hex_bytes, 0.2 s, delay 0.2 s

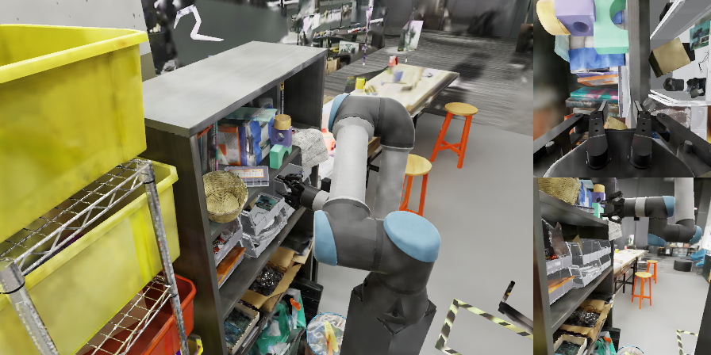R 45 700 1028, -78 2 63, 0 100 -3, 41. Camera 721, 0 54 84, 100 0 0

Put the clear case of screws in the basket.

7FC80381880D7FD7EE84A
